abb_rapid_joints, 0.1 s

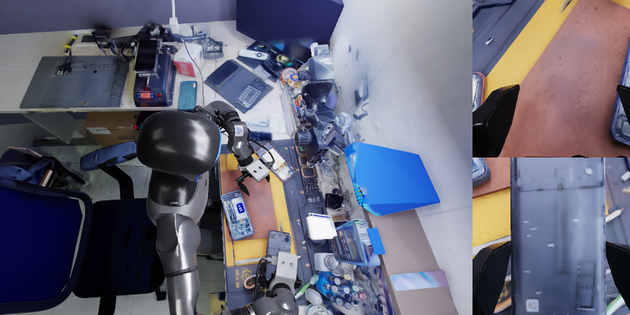R joints -48 -85 47 -1 38 14 63, 255 -201 80, 8 50 -87, 98 -17 -1, 71. L joints -30 59 -21 -49 -90 67 31, 205 44 68, 41 -57 -71, -80 -60 2, 81. Camera 135 -167 800, -1 40 -92, 100 2 0
T_ROB_R: MoveAbsJ [-48.2,-84.6,47.0,-1.0,38.2,13.7,63.2], vmax, fine, tool0;
T_ROB_R: g_MoveTo 70.9;
T_ROB_L: MoveAbsJ [-30.4,59.0,-20.6,-49.1,-89.5,67.0,31.0], vmax, fine, tool0;
T_ROB_L: g_MoveTo 80.8;

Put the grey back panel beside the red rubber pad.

T_ROB_R: g_MoveTo 30.0;
T_ROB_L: MoveAbsJ [-26.5,62.5,-15.0,-46.5,-86.3,64.3,26.3], vmax, fine, tool0;
T_ROB_L: g_MoveTo 81.8;
